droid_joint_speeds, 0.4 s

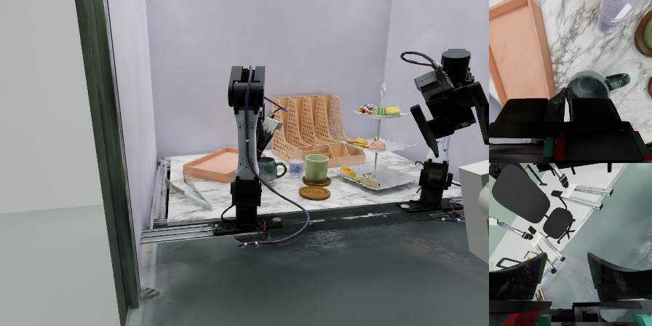R joints 140 61 62 -21 -5 27, -282 -91 297, -76 56 -34, 65 61 -45, 88. L joints -19 88 58 -22 9 32, 363 184 92, 53 -34 -78, -74 -64 -23, 6. Camera -875 492 478, 93 -19 -30, -20 -98 0

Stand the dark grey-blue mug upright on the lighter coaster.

[0.00, 0.00, 0.00, 0.00, 0.00, 0.00, 0.00, -0.27, -0.32, 0.40, -0.52, -0.18, -0.24, 1.00]
